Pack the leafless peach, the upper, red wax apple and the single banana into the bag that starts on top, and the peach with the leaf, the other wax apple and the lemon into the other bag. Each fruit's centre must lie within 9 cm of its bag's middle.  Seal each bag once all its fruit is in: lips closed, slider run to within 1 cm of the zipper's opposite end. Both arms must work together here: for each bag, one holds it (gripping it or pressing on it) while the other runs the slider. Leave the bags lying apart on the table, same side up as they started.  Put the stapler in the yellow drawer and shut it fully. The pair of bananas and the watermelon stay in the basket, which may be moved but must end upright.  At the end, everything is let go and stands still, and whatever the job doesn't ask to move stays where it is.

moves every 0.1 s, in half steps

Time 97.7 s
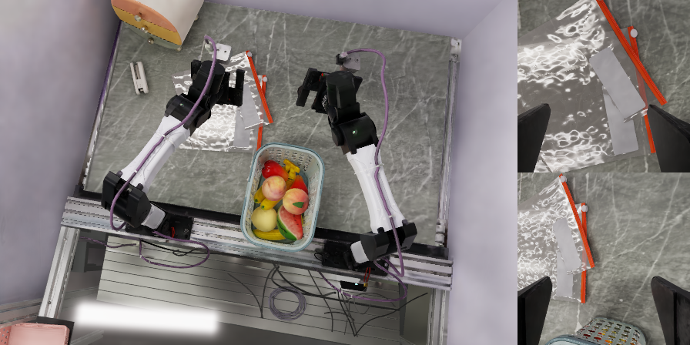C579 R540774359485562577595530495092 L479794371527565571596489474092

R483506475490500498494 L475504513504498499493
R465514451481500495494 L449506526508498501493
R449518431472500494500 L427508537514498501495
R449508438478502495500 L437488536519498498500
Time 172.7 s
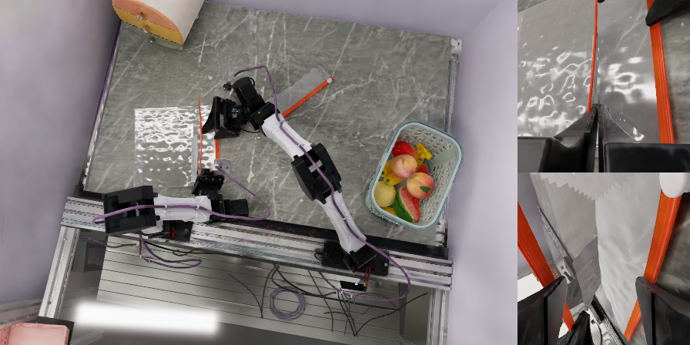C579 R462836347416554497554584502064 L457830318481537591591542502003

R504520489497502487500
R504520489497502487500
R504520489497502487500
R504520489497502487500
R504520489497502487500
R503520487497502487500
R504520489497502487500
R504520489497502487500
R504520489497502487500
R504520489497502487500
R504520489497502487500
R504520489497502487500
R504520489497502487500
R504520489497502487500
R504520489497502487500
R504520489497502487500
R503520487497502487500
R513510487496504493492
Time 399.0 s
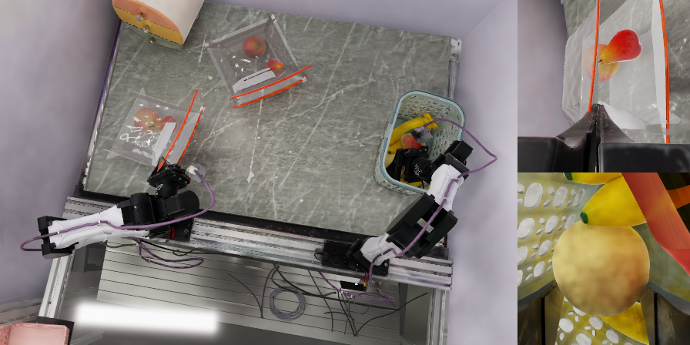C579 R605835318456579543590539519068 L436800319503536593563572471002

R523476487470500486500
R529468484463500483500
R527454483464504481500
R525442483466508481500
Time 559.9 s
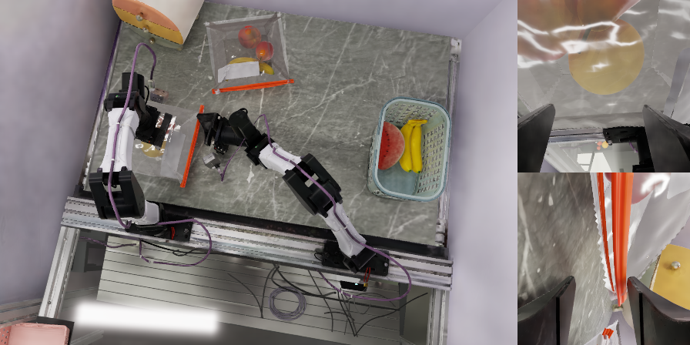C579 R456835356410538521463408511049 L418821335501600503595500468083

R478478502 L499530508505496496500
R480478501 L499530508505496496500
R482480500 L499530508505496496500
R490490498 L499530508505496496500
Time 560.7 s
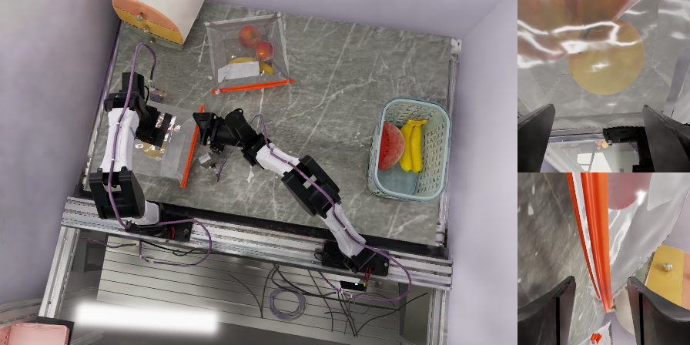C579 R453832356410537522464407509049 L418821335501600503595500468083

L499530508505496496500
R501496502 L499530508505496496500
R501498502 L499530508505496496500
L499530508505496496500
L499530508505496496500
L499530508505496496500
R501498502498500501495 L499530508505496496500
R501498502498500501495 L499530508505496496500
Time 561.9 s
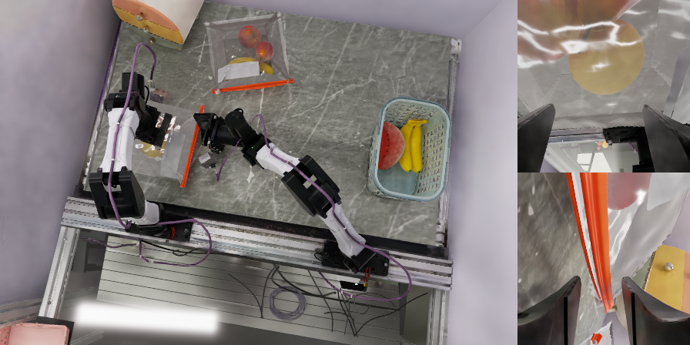C579 R453832356410537522464407509039 L418821335501600503595500468083

R501498502500500500494 L499530508505496496500
R501498502500500500494 L499530508505496496500
R501500502500500500494 L499530508505496496500
R503502500500500500494 L499530508505496496500
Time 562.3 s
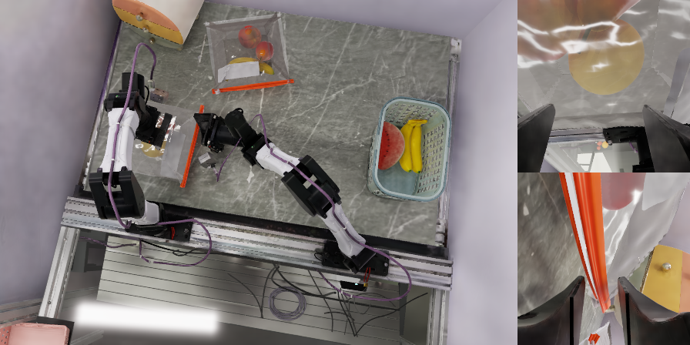C579 R453831356410537522465407509032 L418821335501600503595500468083

R503502500499500498494 L499530508505496496500
R503504500499500498494 L499530508505496496500
R502504499499500498495 L499530508505496496500
R502504499499500498495 L499530508505496496500
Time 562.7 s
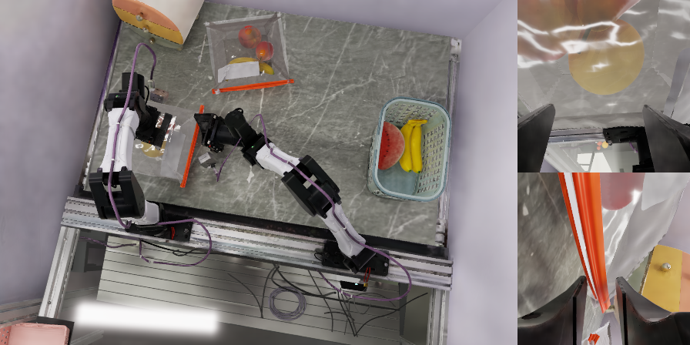C579 R453831356410537522465407509029 L418821335501600503595500468083

R502504499499500498507 L499530508505496496500
L499530508505496496500
R502504499 L499530508505496496500
L499530508505496496500
L499530508505496496500
L499530508505496496500
L499530508505496496500
L499530508505496496500
L499530508505496496500
L499530508505496496500
L499530508505496496500
L499530508505496496500
L499530508505496496500
R502502499500500500490 L499530508505496496500
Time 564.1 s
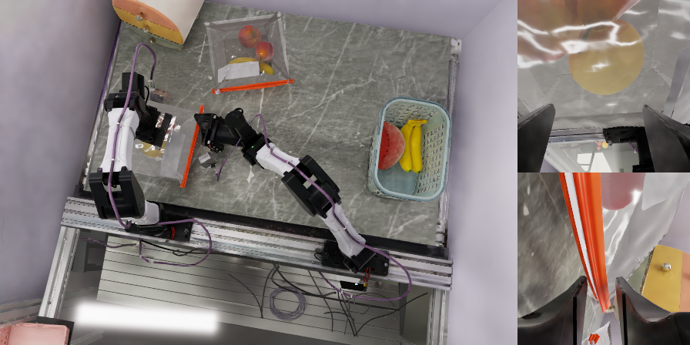C579 R453832356410537522464407509028 L418821335501600503595500468083

L499530508505496496500
L499530508505496496500
R500500500500500500486 L499530508505496496500
R500496503501502502488 L499530508505496496500
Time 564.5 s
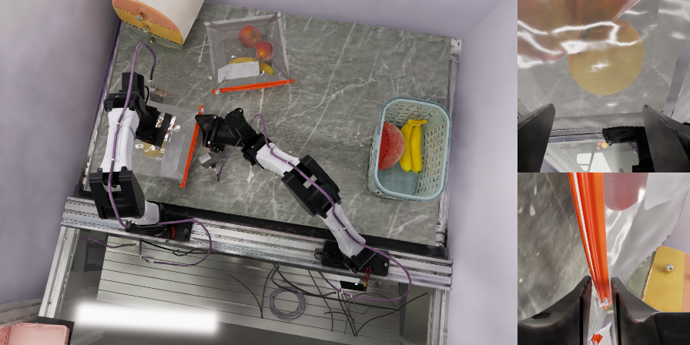C579 R453832356410538522463407509020 L418821335501600503595500468083

R498496501501500502488 L499530508505496496500
R498496501501500502493 L499530508505496496500
R500496503501502502493 L499530508505496496500
R500496503501502502493 L499530508505496496500
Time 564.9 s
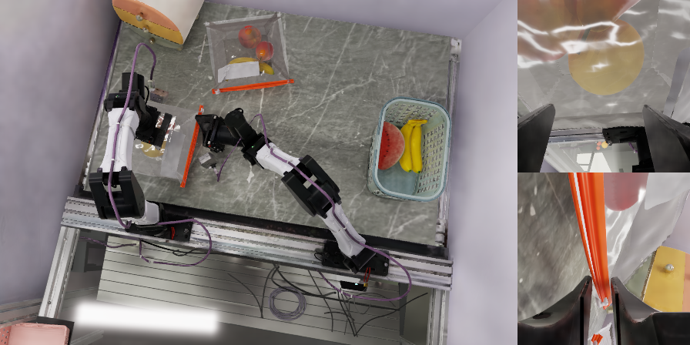C579 R453832356410538522463407509020 L418821335501600503595500468083

R500496503 L499530508505496496500
R500496503 L499530508505496496500
R498496501 L499530508505496496500
R500496500 L499530508505496496500
R500496500 L499530508505496496500
R498496501 L499530508505496496500
R498496501 L499530508505496496500
L499530508505496496500
R500496500 L499530508505496496500
L499530508505496496500
L499530508505496496500
L499530508505496496500
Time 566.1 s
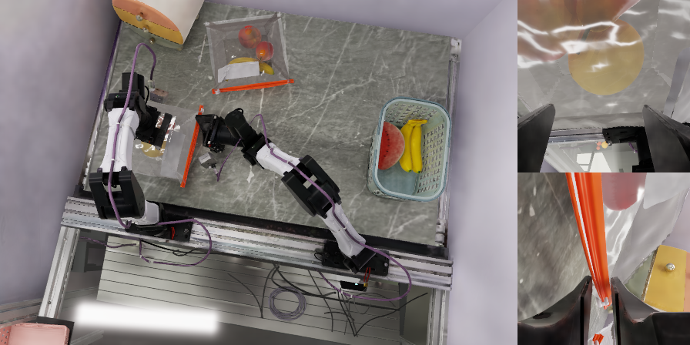C579 R453832356410538522464407510020 L418821335501600503595500468083

R498496501503498500514 L499530508505496496500
R498496501503498500513 L499530508505496496500
R498496501503498500511 L499530508505496496500
L499530508505496496500
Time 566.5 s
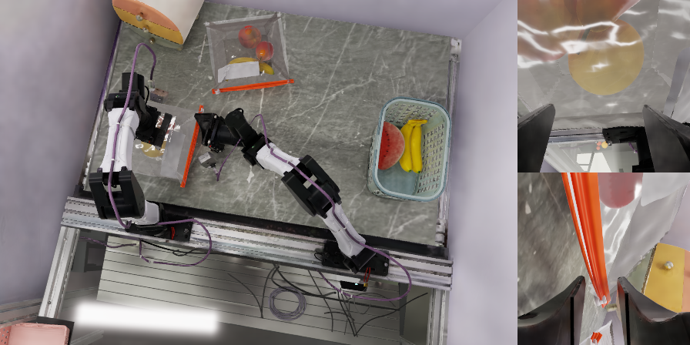C579 R453832357410537523465407510032 L418821335501600503595500468083

L499530508505496496500
L499530508505496496500
R511498504 L499530508505496496500
R524494511 L499530508505496496500
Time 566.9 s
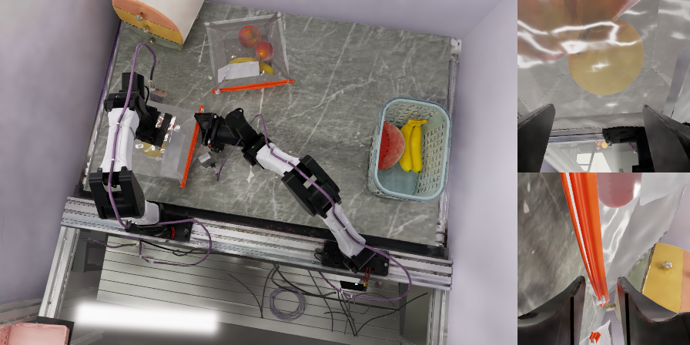C579 R453832357410537523465407509032 L418821335501600503595500468083

R526494520 L499530508505496496500
R526494520 L499530508505496496500
R520496515 L499530508505496496500
R508496509 L499530508505496496500
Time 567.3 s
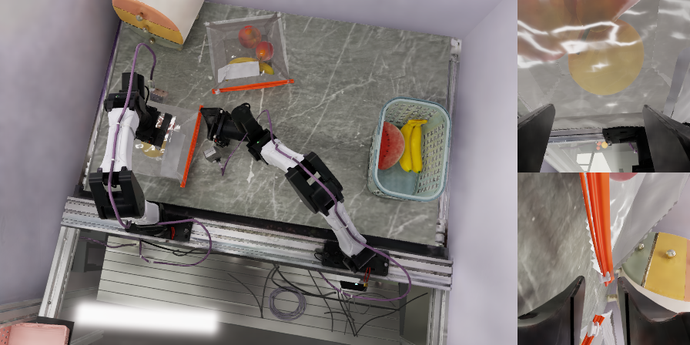C579 R458832362410537525464407509032 L418821335501600503595500468083

R501494507497494500500 L499530508505496496500
R496494508497494500500 L499530508505496496500
R496492511498494501500 L499530508505496496500
R490496510 L499530508505496496500
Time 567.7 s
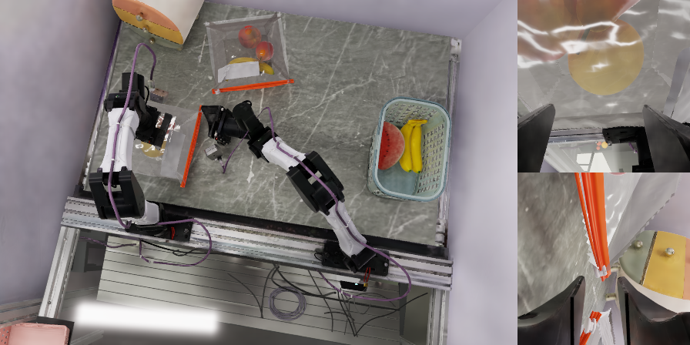C579 R458830363410536524465407509032 L418821335501600503595500468083

R487506506497494500500 L499530508505496496500
R488512504496494498500 L499530508505496496500
R488514502496496498500 L499530508505496496500
R492512499 L499530508505496496500
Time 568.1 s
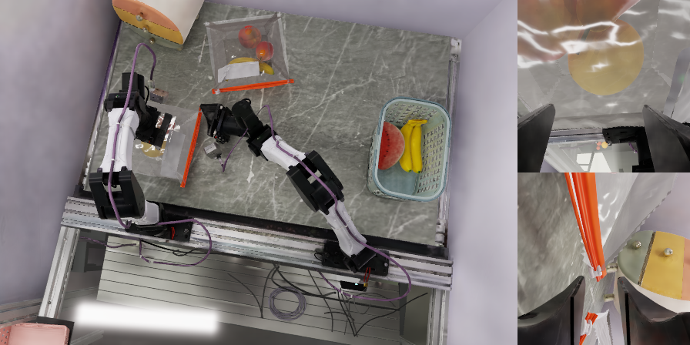C579 R458830364410536524465407509032 L418821335501600503595500468083

R493512498 L499530508505496496500
R494512499 L499530508505496496500
R496512501 L499530508505496496500
R494512499 L499530508505496496500
R496510498 L499528508505496496500
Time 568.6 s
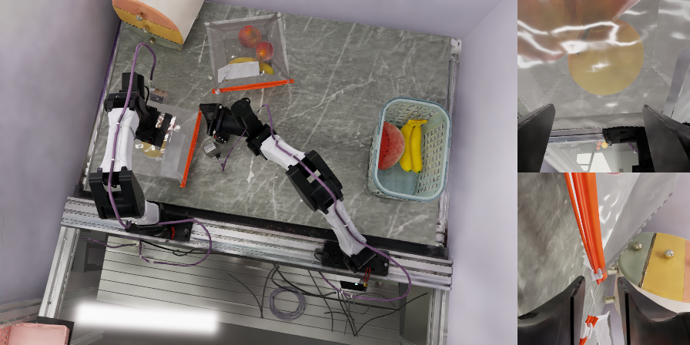C579 R457831364410537523465407509032 L418821335501600503595500468083

R497508497 L499530508505496496500
R500506497 L499530508505496496500
L499530508505496496500
L499530508505496496500
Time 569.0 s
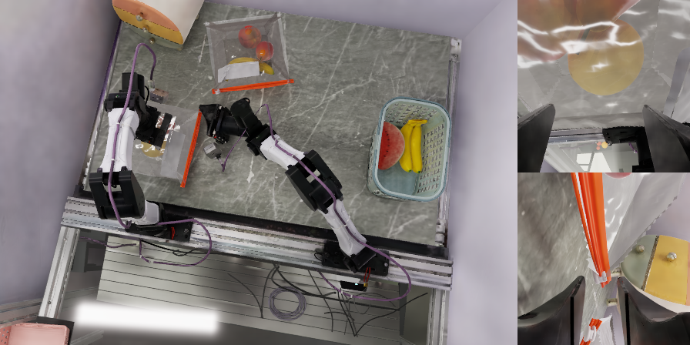C579 R457831363410537522464407510032 L418821335501600503595500468083

L499528508505496496500
L499530508505496496500
L499530508505496496500
R500500500500500500495 L499528508505496496500
R500500500500500500495 L499530508505496496500
R500500500500500500490 L499528508505496496500
R500500500500500500490 L499528508505496496500
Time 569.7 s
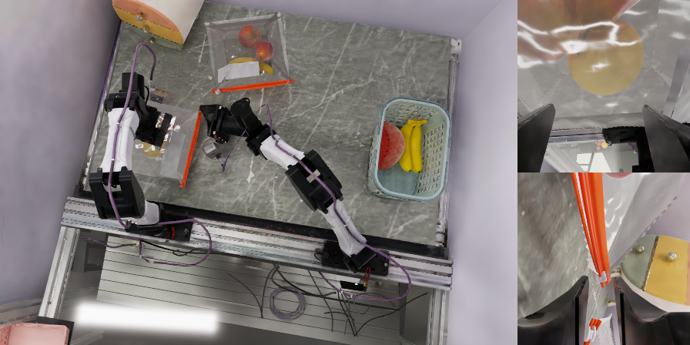C579 R457832363410537522464407510023 L418821335501600503595500468083

R500500500500500500490 L499528508505496496500
R498496501503500500490 L499528508505496496500
R500494503503500500492 L499530508505496496500
R500492503504500502493 L499528508505496496500
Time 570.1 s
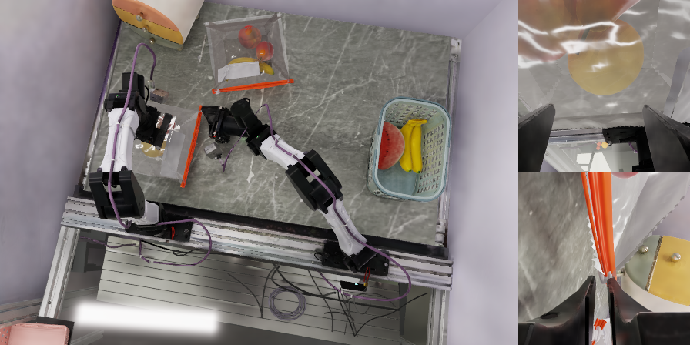C579 R457833363410538522463408511013 L418821335501600503595500468083

R500490503504500502494 L499528508505496496500
R498490501503500503495 L499528508505496496500
R498490501503500503495 L499528508505496496500
R500492503503500503505 L499528508505496496500
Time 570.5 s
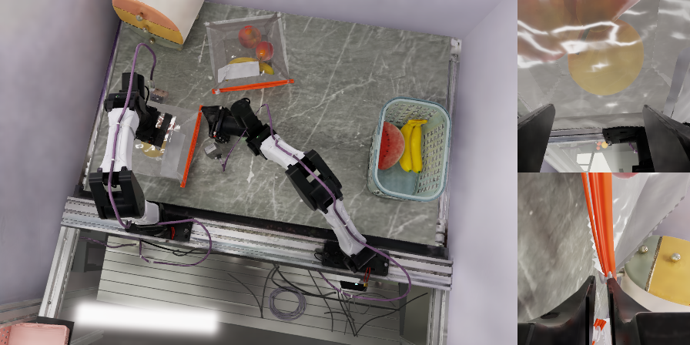C579 R457833363410538522463408510013 L418821335501600503595500468083

R500492503 L499528508505496496500
R498492501 L499528508505496496500
R497492500 L499528508505496496500
R498492501 L499528508505496496500
R498492501 L499528508505496496500
R498492501 L499528508505498496500
R497492500 L499528508505496496500
R498492501 L499528508505496496500
R498492501 L499528508505496496500
R498492501 L499528508505496496500
R498492501 L499528508505496496500
R498492501 L499528508505496496500
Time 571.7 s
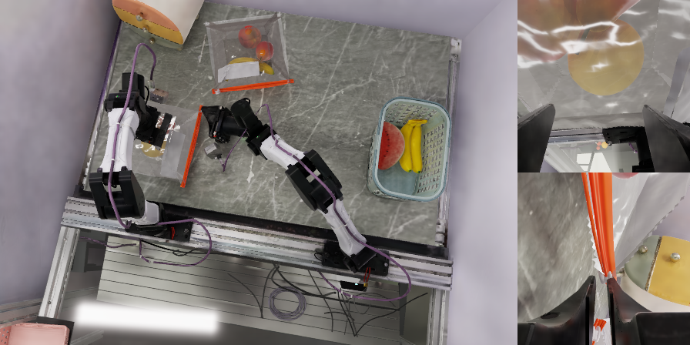C579 R457833363410538522463408510013 L418821335501600503595500468083

R497496497501500502509 L499528508505496496500
R498498491 L499528508505496496500
R497498487 L499528508505496496500
R499500483 L499528508505496496500
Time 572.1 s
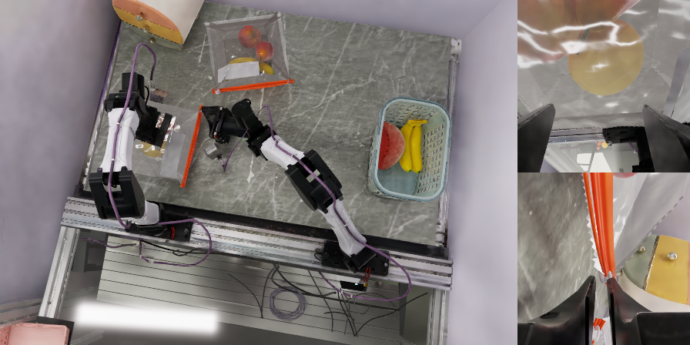C579 R457833363409536522465407509014 L418821335501600503595500468083

R498500478 L499528508505496496500
R496500473 L499528508505496496500
R496500470495502497500 L500528510505496496500
R494502464493500495500 L500528510505496496500
